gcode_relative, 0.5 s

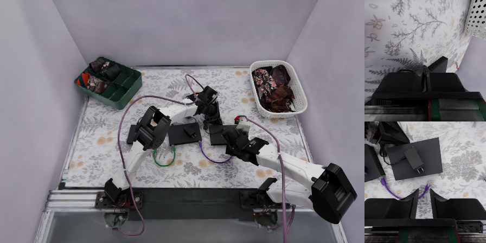R 214 -192 59, 63 -7 -78, -14 -99 -2, 30. L 373 -155 15, 17 -63 -76, -13 -78 62, 0. Camera -188 19 950, 52 2 -85, 0 -100 -2

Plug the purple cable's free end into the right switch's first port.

T1 G91 G1 X-1.9 Y0.5 Z-11.2 A-0.8 B-3.7 C-14.7 S30.5
T2 G91 G1 X0.0 Y-0.3 Z-0.4
